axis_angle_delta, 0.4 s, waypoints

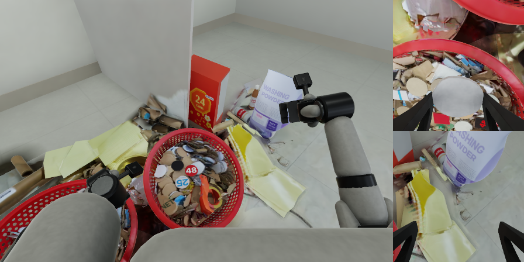R 591 -284 477, 75 -13 -65, 2 -98 22, 89. L 352 324 302, 14 5 -99, -70 -71 -13, 52. Base. Camera 65 60 914, 70 0 -72, 0 -100 0

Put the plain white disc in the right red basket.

right position: 0.0 0.0 0.0; gripper: 8.8
left position: 5.7 -5.6 2.5; rotation: 0.37 -0.37 -0.85 6.5; gripper: 4.7
base: 0.0 0.0 0.0
